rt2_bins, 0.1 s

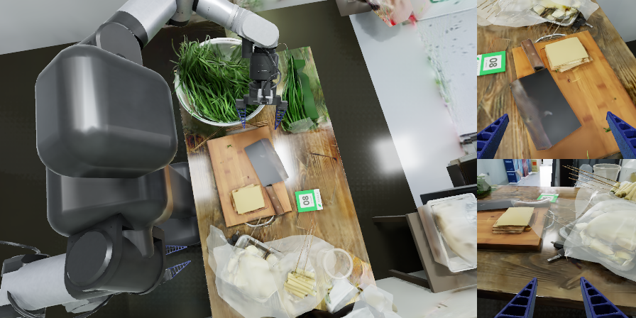R 18 -257 98, 96 12 -24, 13 -99 0, 46. L 345 108 202, -19 -79 -58, -97 23 -1, 103. Camera 212 -190 1057, 5 23 -97, 98 -19 0

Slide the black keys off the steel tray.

0 132 128 119 128 128 128 145 128 128 128 128 128 128 0
